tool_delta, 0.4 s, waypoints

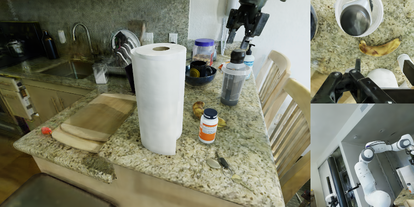R 263 138 590, -17 99 -1, 25 4 -97, 69. Camera 395, -2 52 85, 100 3 0

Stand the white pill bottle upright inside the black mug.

R425588563515484559499
